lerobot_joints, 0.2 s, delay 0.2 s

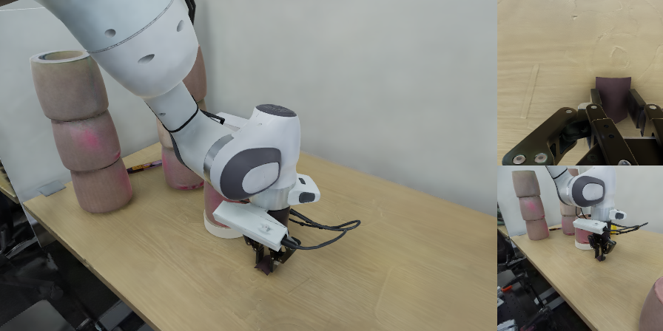R joints -7 16 -6 -135 3 149 -16, 489 -114 15, -5 0 -100, 0 100 0, 32. Camera 76 -368 556, 69 50 -52, 59 -81 0
{"j1.pos": -6.5, "j2.pos": 16.2, "j3.pos": -5.8, "j4.pos": -134.8, "j5.pos": 3.1, "j6.pos": 149.2, "j7.pos": -15.6, "grip.pos": 36}

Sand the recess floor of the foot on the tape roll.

{"j1.pos": -6.7, "j2.pos": 16.2, "j3.pos": -5.6, "j4.pos": -135.0, "j5.pos": 3.2, "j6.pos": 149.3, "j7.pos": -15.7, "grip.pos": 5}
